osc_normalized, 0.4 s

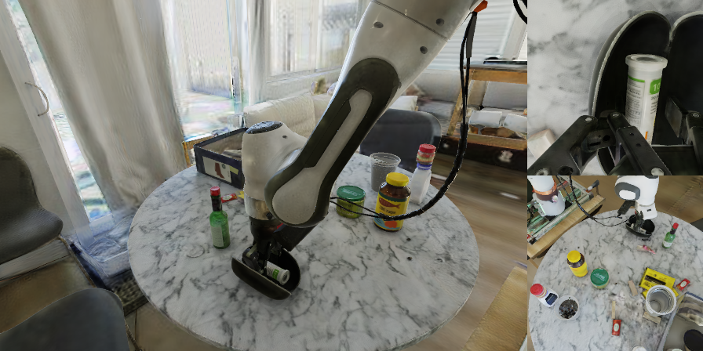R 497 215 27, 0 -1 -100, -23 97 -1, 44. Camera 109 512 520, 71 -54 -45, -61 -79 -3

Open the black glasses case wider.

[-0.003, -0.001, 0.001, -0.002, 0.000, -0.005, 0.96]
